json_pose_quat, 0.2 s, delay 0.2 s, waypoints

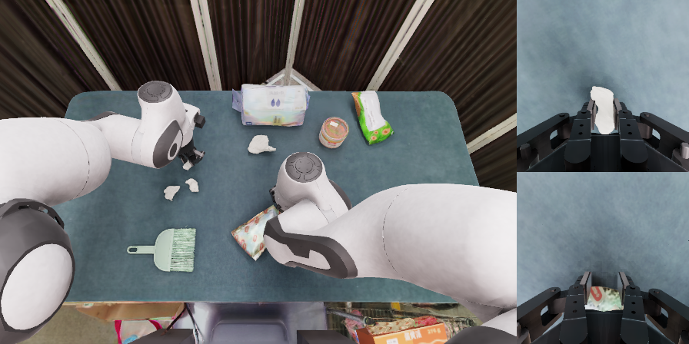R 420 -115 31, -2 0 -100, -74 -68 2, 32. L 585 188 36, -2 2 -100, -34 -94 -1, 20. Camera 221 -28 833, 38 0 -93, 1 -100 1
{"right": {"position": [0.420, -0.115, 0.031], "rotation": [0.004, 0.915, -0.402, -0.009], "gripper": 0.032}, "left": {"position": [0.585, 0.188, 0.036], "rotation": [0.006, -0.985, 0.174, 0.009], "gripper": 0.020}}

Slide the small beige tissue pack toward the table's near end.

{"right": {"position": [0.402, -0.094, 0.034], "rotation": [0.000, 0.921, -0.390, -0.001]}, "left": {"position": [0.598, 0.186, 0.031], "rotation": [0.000, -0.983, 0.183, -0.001], "gripper": 0.000}}
